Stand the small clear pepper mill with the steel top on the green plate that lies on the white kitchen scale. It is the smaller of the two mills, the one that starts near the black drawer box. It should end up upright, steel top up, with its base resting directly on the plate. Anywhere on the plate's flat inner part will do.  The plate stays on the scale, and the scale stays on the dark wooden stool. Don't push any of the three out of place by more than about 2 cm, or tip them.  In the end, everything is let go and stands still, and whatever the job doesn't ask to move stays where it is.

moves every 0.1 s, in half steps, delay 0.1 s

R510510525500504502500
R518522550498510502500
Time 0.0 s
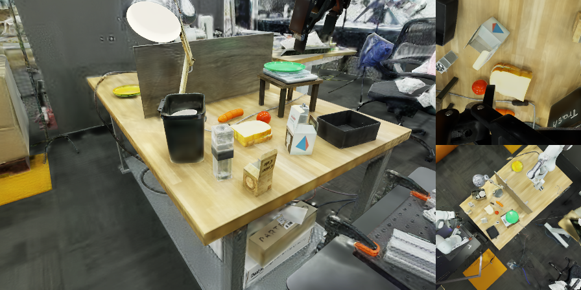C530 R548523390503593536424526440088e637439292

R527532575499516504500
R532538592499520506500
R533540598499522506500
R525530575501516504500
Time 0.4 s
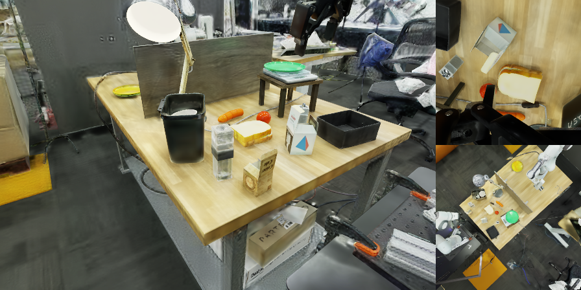C530 R552527399503594535419523446088e633437294

R523530575501518504500
R523528577501522506500
R527530589501526508500
R520524574501522506500
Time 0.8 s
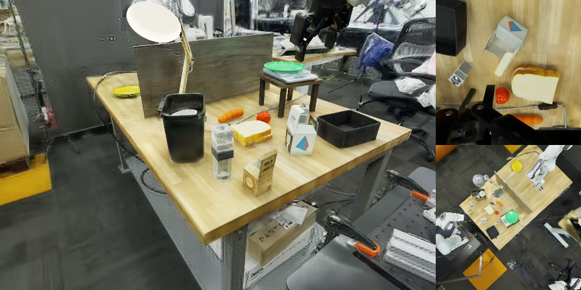C530 R556532408504594534414520453088e626433300

R519526578499522506500
R518528582499524506500
R524532593499528506500
R519524578499524504500
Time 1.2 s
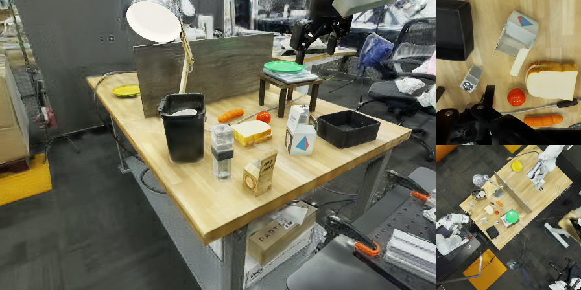C530 R560537418504595532409516463088e621431307

R518528582499524506500
R518530586499526508500
R524536593499530508500
R519530578501524506500
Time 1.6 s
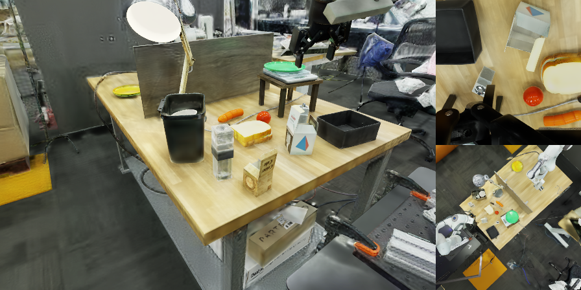C530 R564542428505595530404513475088e615428317

R519532580499524506500
R518534584499526506500
R524538593499528508500
R519530580501522506500
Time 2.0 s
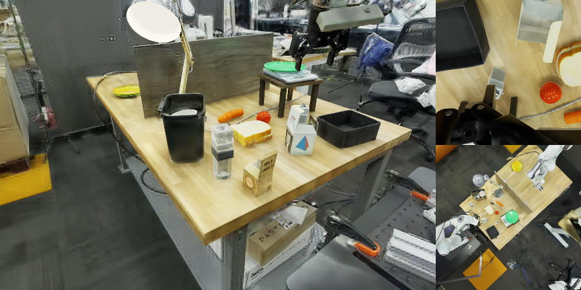C530 R567547438505596529401509487088e612428328

R520536582501522506500
R520538584501524506500
R523542591501526506500
R519534578501520506500
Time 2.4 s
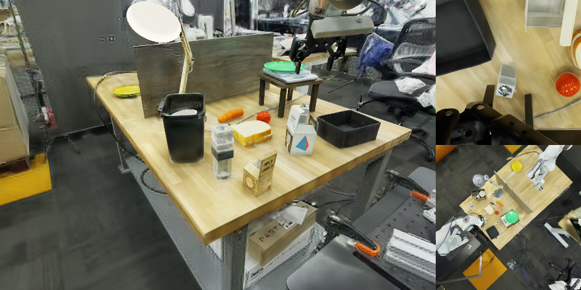C530 R571552447505596527400506498088e610429339

R519540580501520506500
R520544584501520506500
R523548591501522506500
R519538576501518504500
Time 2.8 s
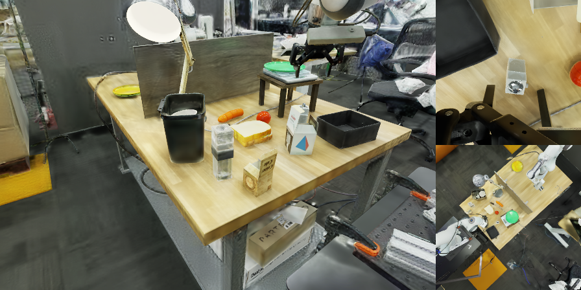C530 R574558457505596526400503508088e609431351

R519544578501514504500
R519550580501512504500
R520554582502510502500
R518546572502508502500
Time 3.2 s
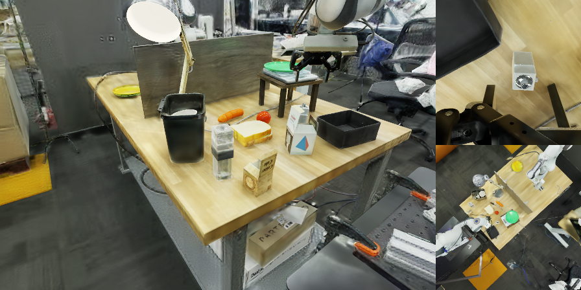C530 R577565466504597524401501515088e608435361

R514546562502506502500
R511542553
R510538547
R509532541
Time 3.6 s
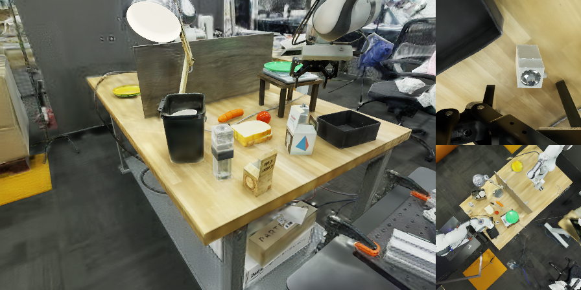C530 R579572472504597524401500517088e608439370

R508526535
R507520531
R507516529
R507514527
